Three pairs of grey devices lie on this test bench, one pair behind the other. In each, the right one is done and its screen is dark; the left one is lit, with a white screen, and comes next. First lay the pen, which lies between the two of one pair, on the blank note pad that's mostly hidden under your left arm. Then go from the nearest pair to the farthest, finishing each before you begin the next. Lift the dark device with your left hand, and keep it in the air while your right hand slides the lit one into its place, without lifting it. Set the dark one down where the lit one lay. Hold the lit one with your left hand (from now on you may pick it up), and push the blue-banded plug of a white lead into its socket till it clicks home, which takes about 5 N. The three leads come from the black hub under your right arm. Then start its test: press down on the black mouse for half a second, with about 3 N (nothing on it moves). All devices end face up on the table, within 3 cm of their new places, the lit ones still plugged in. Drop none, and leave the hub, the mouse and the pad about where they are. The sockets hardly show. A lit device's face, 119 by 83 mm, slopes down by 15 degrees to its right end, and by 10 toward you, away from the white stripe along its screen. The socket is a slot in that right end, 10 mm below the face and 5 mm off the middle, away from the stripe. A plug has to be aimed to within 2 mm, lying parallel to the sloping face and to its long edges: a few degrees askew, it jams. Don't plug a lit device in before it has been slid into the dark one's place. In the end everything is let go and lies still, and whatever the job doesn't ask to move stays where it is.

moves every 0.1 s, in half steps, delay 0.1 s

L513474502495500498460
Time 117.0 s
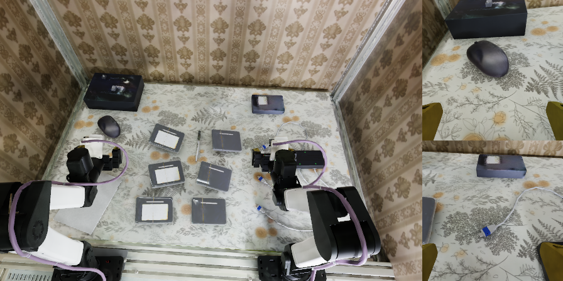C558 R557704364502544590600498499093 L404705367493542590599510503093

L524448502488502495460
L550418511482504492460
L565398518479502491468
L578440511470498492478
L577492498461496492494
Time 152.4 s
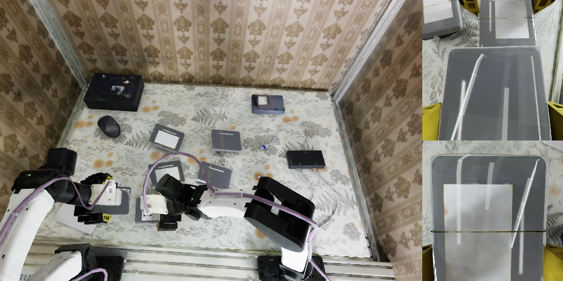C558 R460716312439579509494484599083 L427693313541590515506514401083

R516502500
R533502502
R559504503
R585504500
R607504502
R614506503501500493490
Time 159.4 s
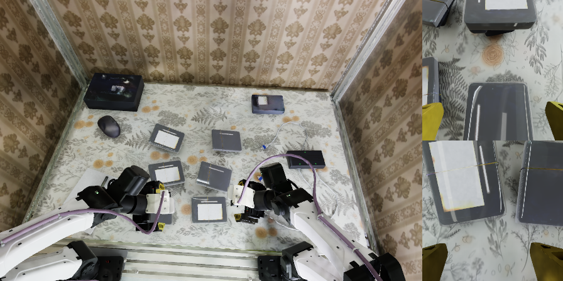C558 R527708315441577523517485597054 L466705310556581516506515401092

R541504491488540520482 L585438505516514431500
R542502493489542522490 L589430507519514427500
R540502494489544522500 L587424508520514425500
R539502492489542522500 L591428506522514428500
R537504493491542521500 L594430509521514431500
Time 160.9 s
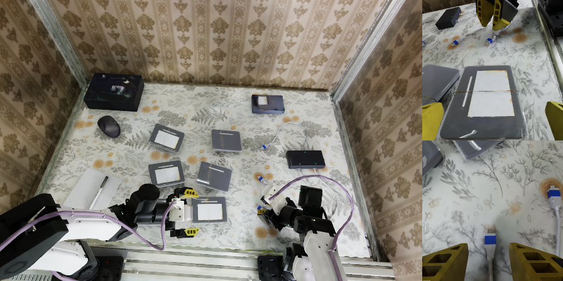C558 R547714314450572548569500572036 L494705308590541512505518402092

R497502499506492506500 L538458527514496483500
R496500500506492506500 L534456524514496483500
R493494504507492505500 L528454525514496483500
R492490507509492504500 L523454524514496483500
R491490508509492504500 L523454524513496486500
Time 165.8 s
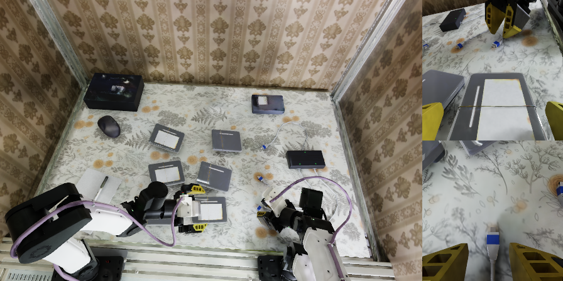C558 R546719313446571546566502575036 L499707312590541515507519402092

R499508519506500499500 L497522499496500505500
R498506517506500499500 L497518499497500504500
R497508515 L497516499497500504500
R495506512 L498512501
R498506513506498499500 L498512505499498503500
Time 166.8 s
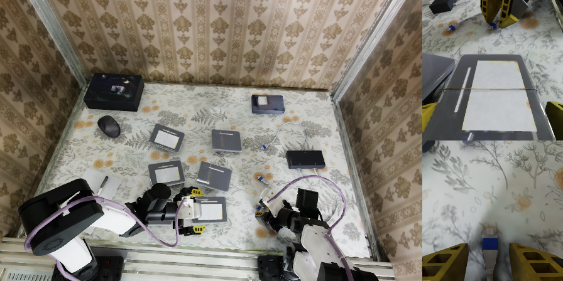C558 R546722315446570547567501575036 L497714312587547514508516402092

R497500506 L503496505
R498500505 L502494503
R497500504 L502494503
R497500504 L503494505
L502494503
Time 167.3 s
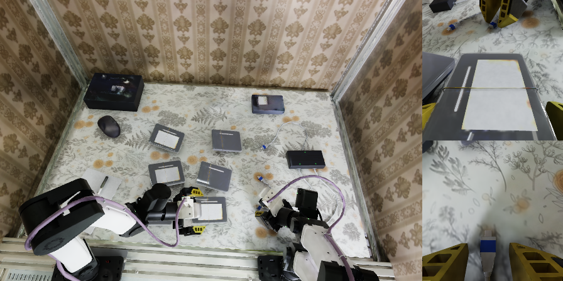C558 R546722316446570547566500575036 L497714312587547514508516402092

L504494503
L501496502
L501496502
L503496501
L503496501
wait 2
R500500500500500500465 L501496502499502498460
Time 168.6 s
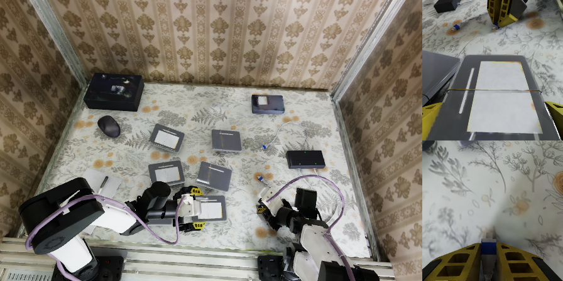C558 R546722316447570547566500575012 L497713314587546516509516402083

R489476497505486504490 L503498494499506498490
R481470495507476508490 L503498494499506498490
R470472496513462511490 L503498494500506500490
R461474497515452514490 L503498494
R458478494517448518490 L503498494
R457474497522444520490 L503498496
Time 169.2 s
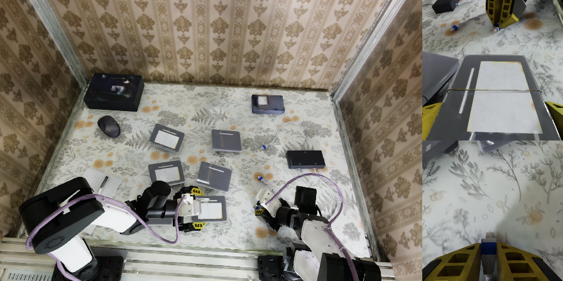C558 R542722314439569539554500584012 L497713313588546514508515401083

R454470500528444521490
R454472500530444520490
R453472499531444522490
R452472497531442522490
R453474499529444523490
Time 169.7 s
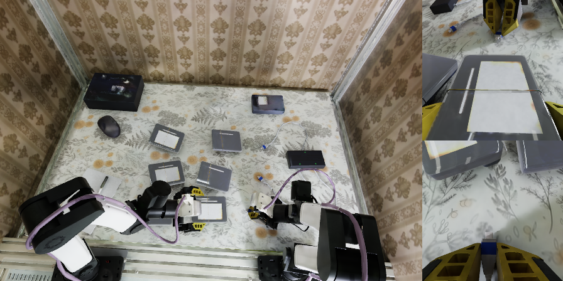C558 R535722313423560521522494597012 L497713313588546513507515401084

R454474496526446522490
R456478491518458520490
R460480486511470519490
R466482485505480518490
R475482493502486515490
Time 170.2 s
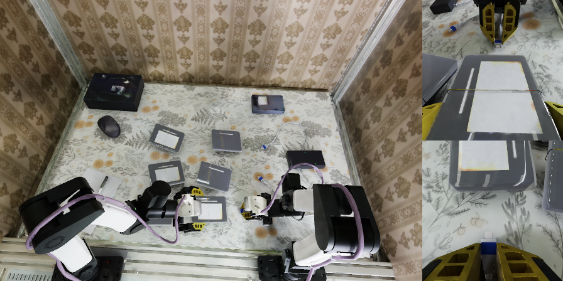C558 R529722313416554507498484599012 L497713313588546513507515401083

R477482499502492512490
R476484502501494511490
R475486500501496511490
R481486499499500510490
R485486497497502511490
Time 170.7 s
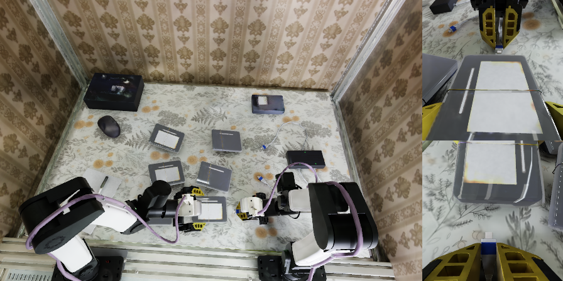C558 R525722313416553505494481598012 L498713313588546513507515401083

R486484496496502509490
R489484497496500509490
R491484496496500509490
R492484498498500508490
R492484498498500508490
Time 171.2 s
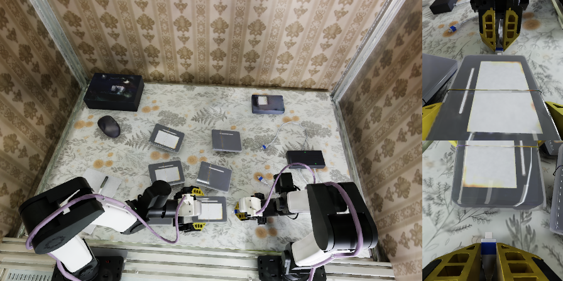C558 R525722313415553505495482598012 L498713313588546513507515401084

R494486497498500508490
R494486497498500508490
R495488496499498507490
R495490496498498505490
R497494495
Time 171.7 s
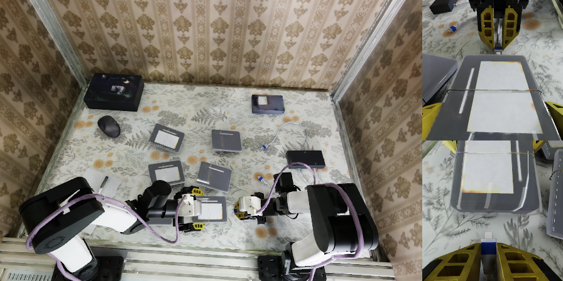C558 R524720313414550505495482598012 L498713313588546513507515401084

R500498496
R500500496
hold
hold
hold
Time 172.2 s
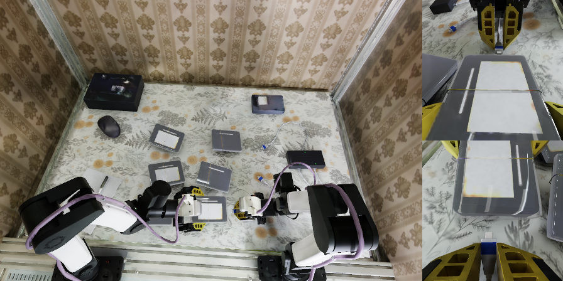C558 R524720312413549504495483598012 L498713313588546513507515401084

hold
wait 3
R499500503
R497500502500500500490
R495498503
R493498504
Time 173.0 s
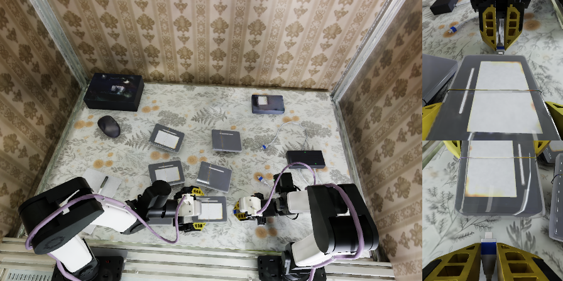C558 R523720312413550503494483598012 L498713313588546513507515401084

R492498507
R493498508
R494498510501502502490
R493496513
R493496513
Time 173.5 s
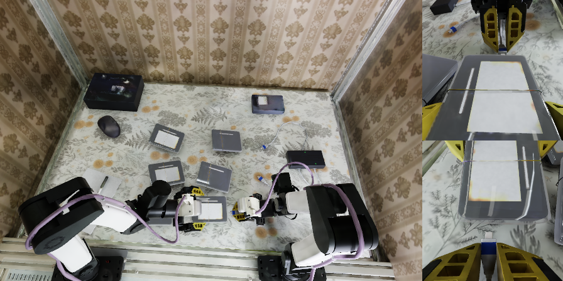C558 R522720311413549502493485599012 L498713313588546513507515401084

R491496512
R492496514
R492496514
R493496513504502503490
R492496511
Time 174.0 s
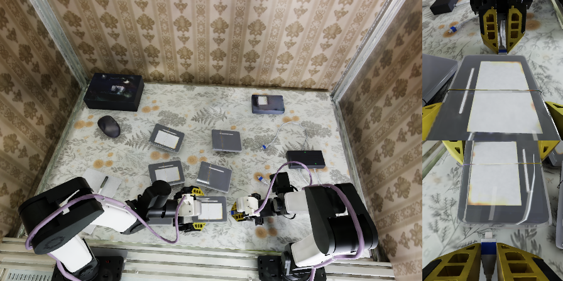C558 R521719311413549501493486599012 L498713313588546513507515401084

R492496511
R492496509
R492496509
R492496509504500503490
R492496511
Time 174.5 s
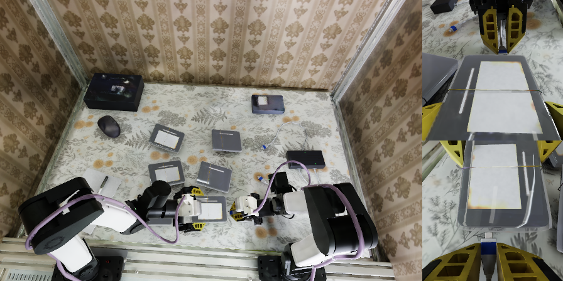C558 R520719311413549500492487599012 L497713313588546514507516401084

R495496512
R495496512
R496496514
R496496514
R498496513
R497496511
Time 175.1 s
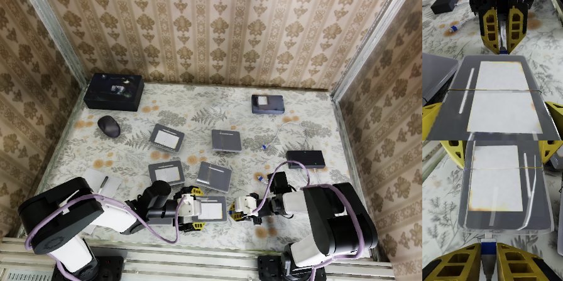C558 R520719311413549500492487599012 L497713313587546514507516402084

R499498510
R499498507 L502502495
R498498505 L502502495
L502502495
L502502495
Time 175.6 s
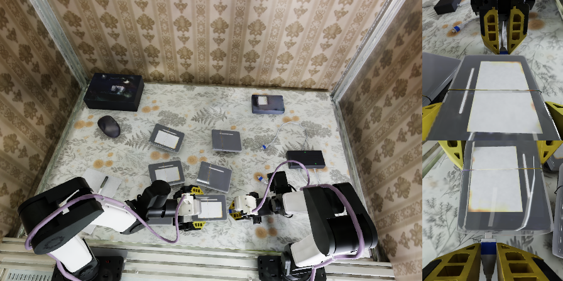C558 R520719312412548501493485599012 L497713314587546515508517402084

L501502493
L501502493
R507502501 L501504493
R515504498 L501502493
R526504497502502499490 L501504493
R533504497 L502502495
R532504496498504497490 L500504496
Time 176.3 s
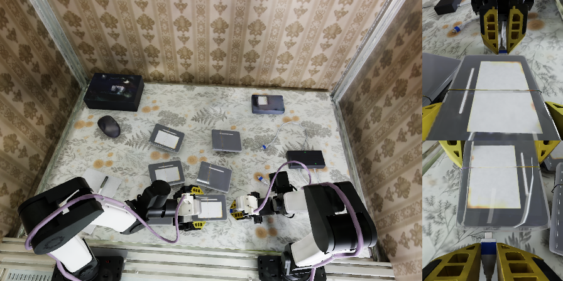C558 R522719314412547505495481598012 L498713313588546513507516401084

R522506483494500497490 L498504501
R516510471488500495490 L497504506
R512510473488502495490 L496504509
R504510475486502496490 L496504509
R497510474486502496490 L496504509
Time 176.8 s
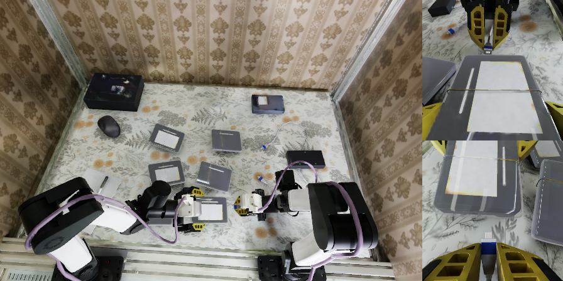C558 R524718316412547508496477597012 L498713312588545512505515401084

R492510473486502496490 L498504508
R492510473488502495490 L497504506
R493510476490500494490 L497504506
R498508480493502495490 L497504506
R502510483492502493490 L497502504
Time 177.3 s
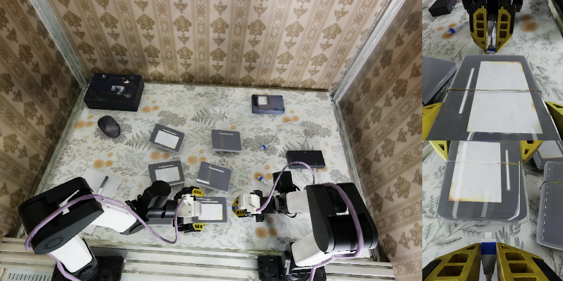C558 R522718315412547507496479598012 L498713313588546512506515401084

R504510479490502494490
R504510479492500493490
R504510479492500493490
R504510479492500493490
R504512479492500493490
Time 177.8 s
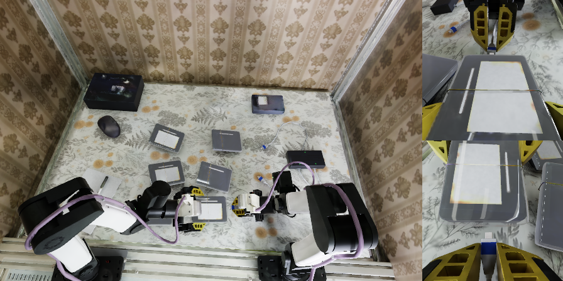C558 R522718315412546507497479598012 L497713313588546513507516401084

R506512483492502493490
R506512485492502493490
R504508491493502495490
R502504495
hold
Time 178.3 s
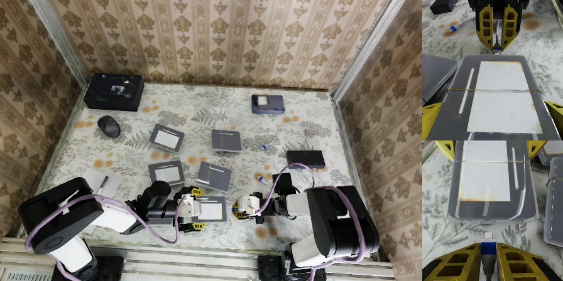C558 R522719313413549506497482598012 L497713313588546513507516401084

hold
hold
hold
hold
R497500499
R496500500
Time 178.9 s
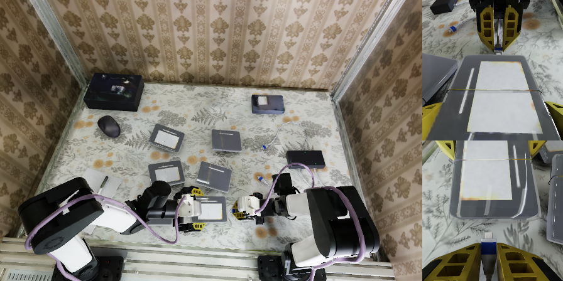C558 R522720313413549506497484599012 L497713313588546513507515401084

R494500501
R494498506503498501490
R496496509
R495496512505498502490
R495496512505500502490
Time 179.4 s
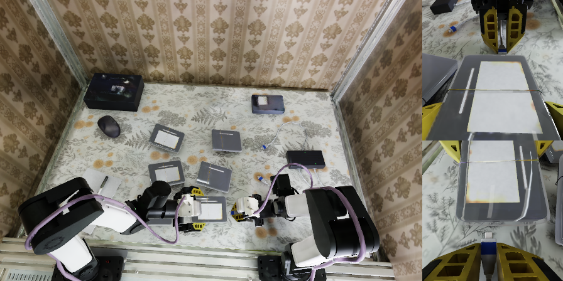C558 R522720311413550504496486599012 L497713313588546513507515401084

R493496513505498502490
R494494515505500502490
R494494515507500501490
R493494516508500502490
R493494516508500502490
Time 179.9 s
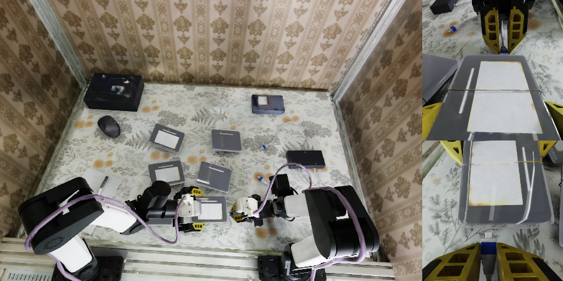C558 R521720310413550502495488599012 L497713313588546513507515401084

R494494517508500502490
R493494516508498502490
R493494516508498502490
R494494517508498502490
R494494517508500502490
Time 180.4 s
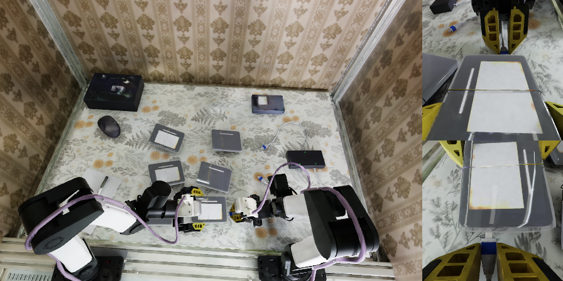C558 R520720310413550501495488599012 L497713313588546513507515401084

R494494517508500502490
R495494516508500502490
R495494516510500501490
R498496517508500502490
R499496514508500502490
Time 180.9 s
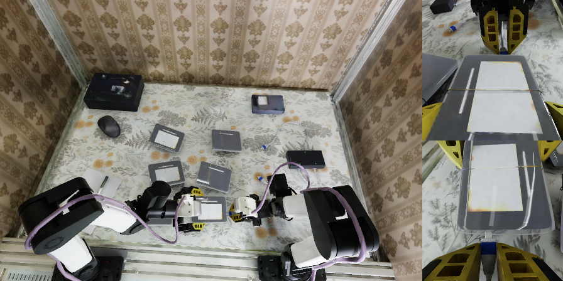C558 R520719310413549501495488599012 L497713313588546513507515401083

R499496514507500501490
R499496514507500501490
R500496512
R500496512
R500496509
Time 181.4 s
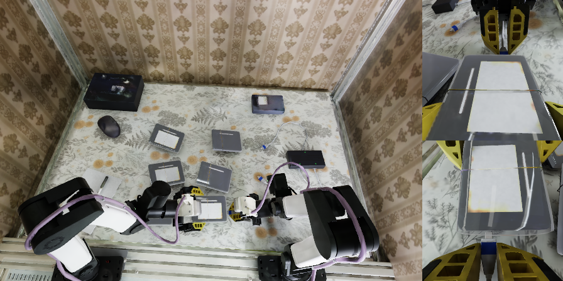C558 R519719311413549502495486599012 L497713313587546514508516402083

R499498507
R498498505
L503502496
L502502495
L502502495
R507502501 L502502495
R513504499 L502502495
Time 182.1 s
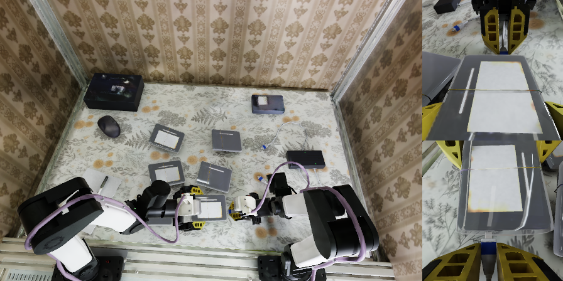C558 R519719312413549503494485599012 L497713314587546515508516402083

R524504498500502500490 L502502495
R532502496 L503500494
R531502485494504501490 L503502496
R521508463485500502490 L499502503
R510512453480500502490 L498504508
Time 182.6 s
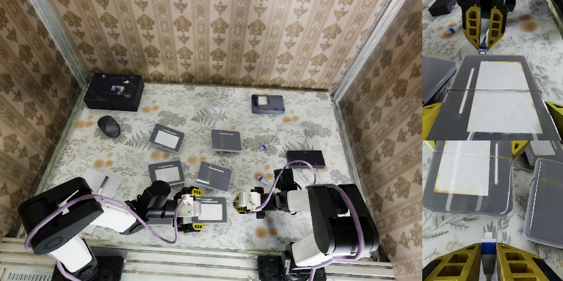C558 R524718318414549511497473596012 L498713312588546512505515401083

R505510456479500503490 L498504508
R498510455479502503490 L498504508
R492510457477502504490 L498504508
R484512456477502504490 L499504507
R485510458479502503490 L499504507
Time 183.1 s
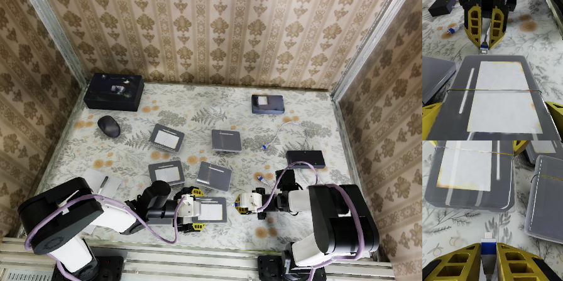C558 R524719318414549511497474596012 L498713312588546512505515401083

R485510458479500503490 L499502507
R493508463479502500490 L499502507
R497510463479502500490 L498502505
R499510462481502499490
R499510462481502499490
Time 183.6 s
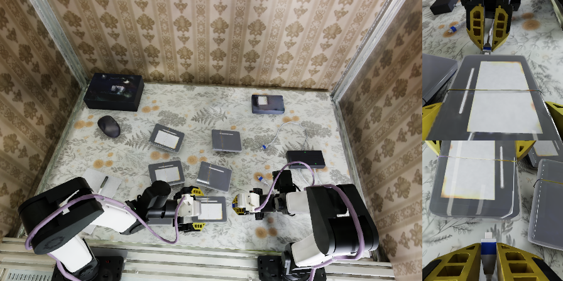C558 R522719317413549510497475597012 L497713313588546513507515401083

R499510462482502501490
R500508468486502499490
R500506479490500499490
R500502488493500499490
R501504493
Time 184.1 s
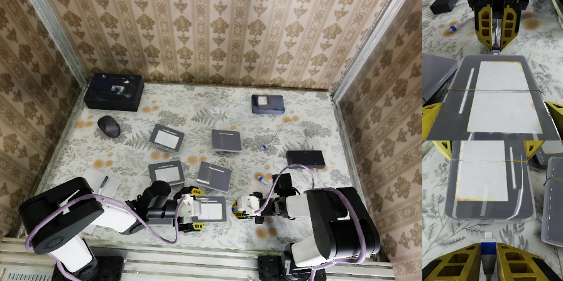C558 R522719314413549508498480598012 L497713313588546513507515401083

R501504493
R502504495
R502502495
R501502497
hold
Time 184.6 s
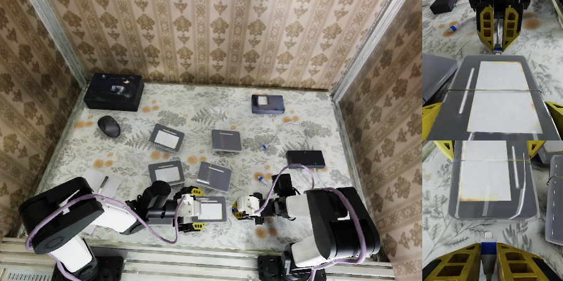C558 R522720313413549507498483598012 L497713313588546513507515401083

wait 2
R498500501
hold
R496500500
R494500501
R494500501
R495498503503500501490
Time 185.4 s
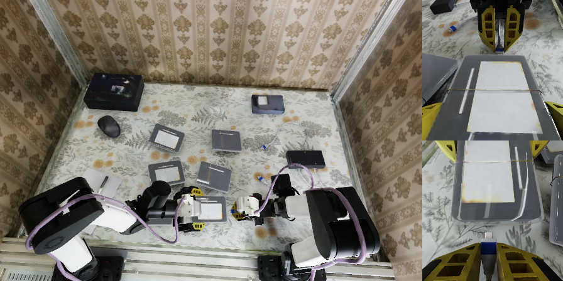C558 R522720312413549506497484599012 L497713313588546513507515401083

R496498505
R496498505
R494498506
R494498506504498500490
R495498507
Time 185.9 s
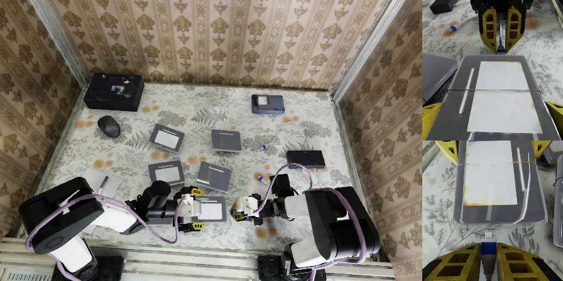C558 R521720311413549504497486599012 L497713313588546513507515401083

R496496509
R494496510505500502490
R492496511505500502490
R492496511505500502490
R491494512507500501490
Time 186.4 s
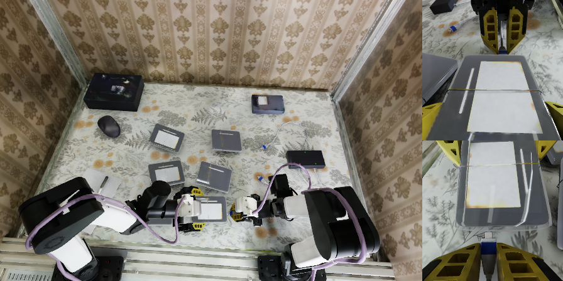C558 R520720311413550503496487599012 L497713313588546513507515401083

R492494514508500502490
R493494513508500502490
R493492513511498503490
R492492511509498504490
R492490511509498504490
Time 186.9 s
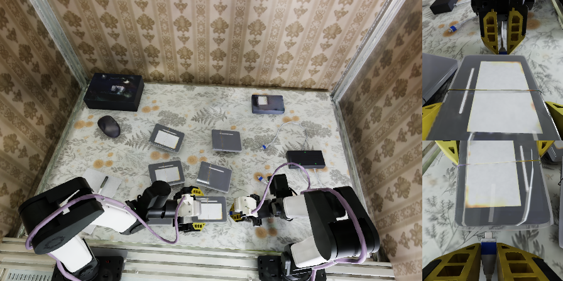C558 R520720311414551503497488599012 L497713313588546513507515401083

R492490511509498504490
R492490507507498505490
R494490506506498506490
R495490503504498507490
R497492502501498506490
